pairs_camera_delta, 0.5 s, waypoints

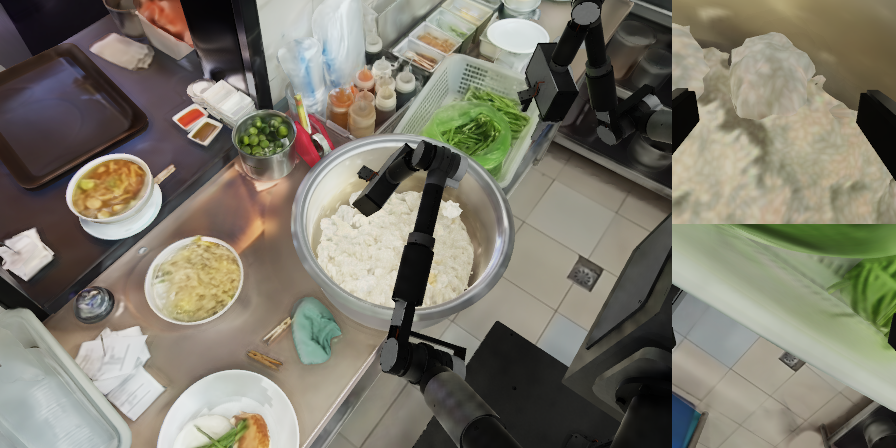R 457 -242 1186, -3 53 85, -6 -85 52, 82. L 73 -69 1181, -28 19 94, 59 -74 32, 60. Camera 1043, 0 -53 -85

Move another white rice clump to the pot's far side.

R: position x=-2 y=-1 z=-2 rotation rx=+0.0 ry=-0.2 rz=+0.0 | L: position x=+14 y=-3 z=-5 rotation rx=+0.3 ry=+1.7 rz=-4.6 grip=+1
